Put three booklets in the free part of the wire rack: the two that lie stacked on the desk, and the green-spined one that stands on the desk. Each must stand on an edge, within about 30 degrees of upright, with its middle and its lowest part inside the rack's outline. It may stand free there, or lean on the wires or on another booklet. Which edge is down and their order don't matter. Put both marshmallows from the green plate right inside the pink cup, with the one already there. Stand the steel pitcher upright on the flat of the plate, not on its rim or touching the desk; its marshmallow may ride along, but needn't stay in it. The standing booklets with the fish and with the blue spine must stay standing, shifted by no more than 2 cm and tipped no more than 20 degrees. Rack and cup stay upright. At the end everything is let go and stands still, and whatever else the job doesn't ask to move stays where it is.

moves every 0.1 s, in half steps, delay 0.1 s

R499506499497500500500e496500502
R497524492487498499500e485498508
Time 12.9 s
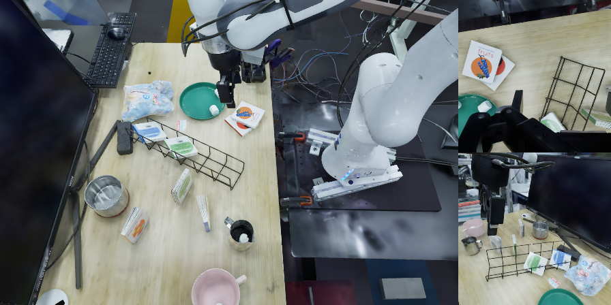C560 R506665389522597490481494402088e605567376

R492548485476498500500e467498516
R486578477462498500500e444498525
R481604477451502504500e422498529
R478626483445506507500e402502533
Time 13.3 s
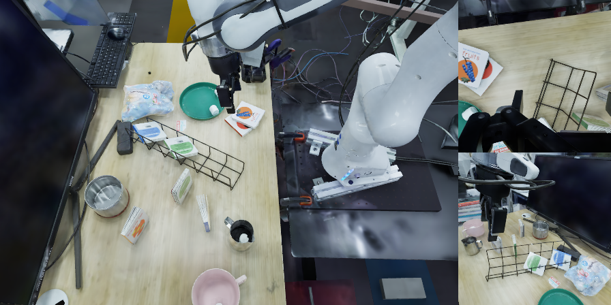C560 R505672387522595478481483403088e601567378

R479642497445512510500e387506529
R481654515452518513500e377512525
R486660542465524517500e371520517
R497662571480530519500e371526507
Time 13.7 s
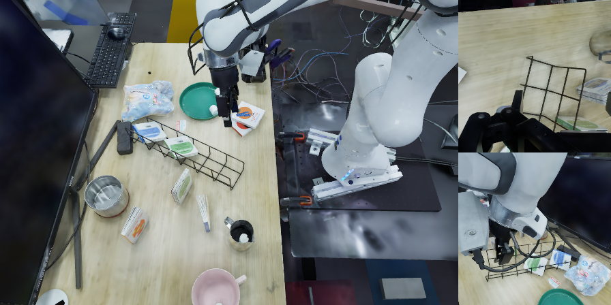C560 R504692386515586451476455414088e587567382

R514658600492534520500e375532500
R534648629508536521500e382534490
R550632649522534517500e393536478
R562610657533530514500e404536472
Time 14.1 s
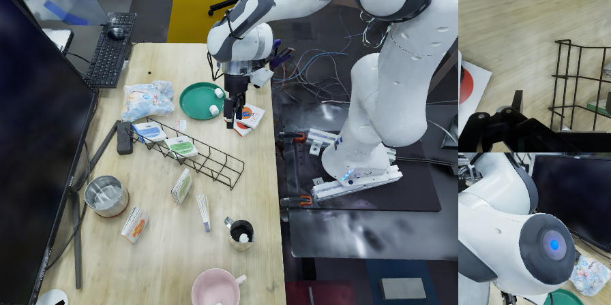C560 R507715400496583445466447422088e570571383

R569586655540524510500e416536467
R569562641540518507500e431532466
R560542618536512503500e445528468
R540524583527508500500e461520475
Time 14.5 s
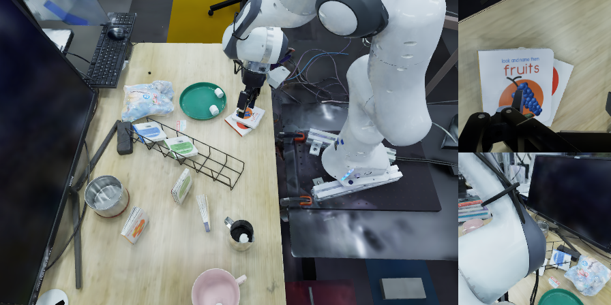C560 R517728422485591461457458420088e559576380

R522512550518504501500e478512483
R507506525511500502500
R502502513507498501500
R500500508506500503500
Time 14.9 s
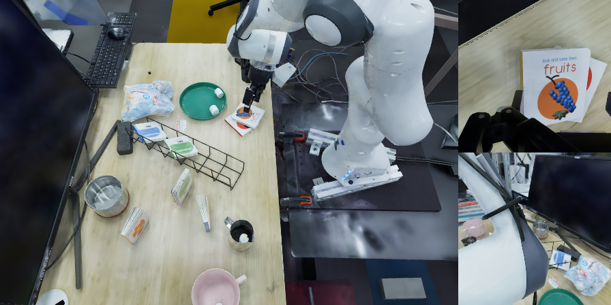C560 R521730429485593468455464418088e554578378

R499498510
R499498510
R500498506
hold
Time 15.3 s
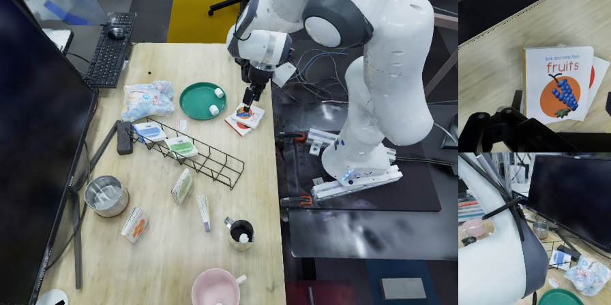C560 R521730430484594469455466418088e554578377

hold
hold
hold
hold
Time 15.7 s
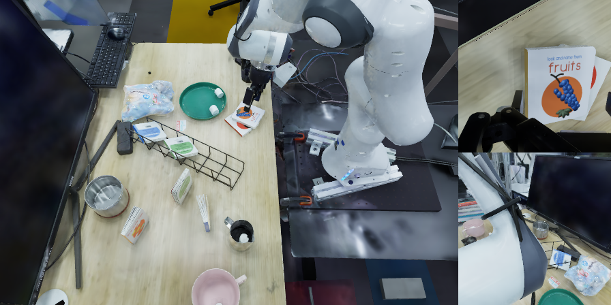C560 R521730431484594470455466417088e554578377

hold
R494518503497498500494
R492540509497496500494
R495552509
R498558511
R499552507
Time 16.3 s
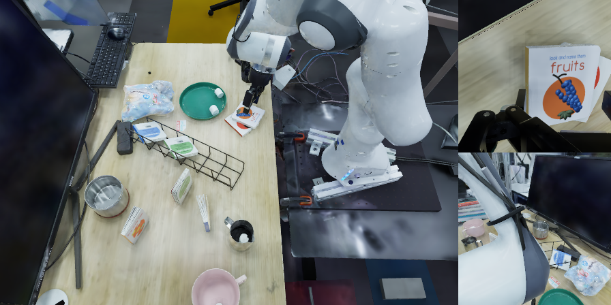C560 R521734431482594471456466417082e551580377

R497546503
R496536502
R494530497496500499500
R493524493
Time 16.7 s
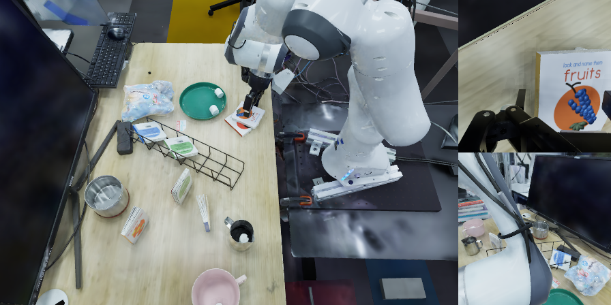C560 R521739431484595472456468416082e545584377

R491520486
R491516481
R491512478496502499500
R493510475
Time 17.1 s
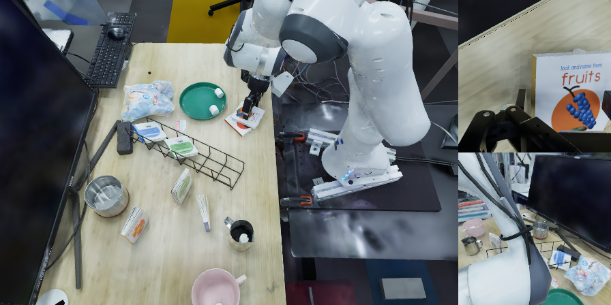C560 R520740429484594472456467417082e544585376

R495510473500502497500
R497510473503502494500
R500512473507502493500
R500508476509502490500
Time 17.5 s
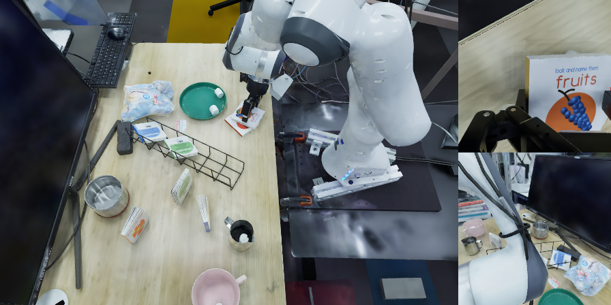C560 R520741427484595473456468416082e544585375

R500504476511502488500
R500500473512502487500
R499498469514500485500
R499498469516500482500
